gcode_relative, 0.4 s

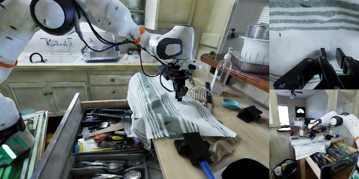R 758 -154 24, 11 -5 -99, 33 94 -1, 25. Camera 271 -583 370, 41 79 -45, 89 -44 4

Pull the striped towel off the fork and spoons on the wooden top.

G91 G1 X0.4 Y-0.8 Z-9.9 A0.0 B0.0 C0.0 S24.6
